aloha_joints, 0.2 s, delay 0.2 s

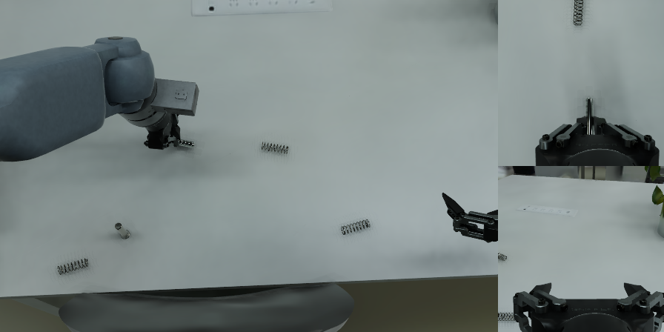R joints -105 39 55 127 53 -29 -1, 419 -330 131, 79 22 -57, 26 -97 -1, 103. L joints -48 -67 118 -78 -56 12 36, 561 155 33, 11 -14 -98, -98 18 -13, 12. Camera 135 40 968, 37 -2 -93, -4 -100 0
[-0.846, -1.177, 2.059, -1.364, -0.970, 0.203, 0.632, 0.11, -1.840, 0.686, 0.965, 2.209, 0.918, -0.506, -0.009, 1.00]

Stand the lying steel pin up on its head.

[-0.751, -1.224, 2.027, -1.138, -0.851, -0.123, 0.874, 0.00, -1.840, 0.686, 0.965, 2.209, 0.918, -0.506, -0.009, 1.00]
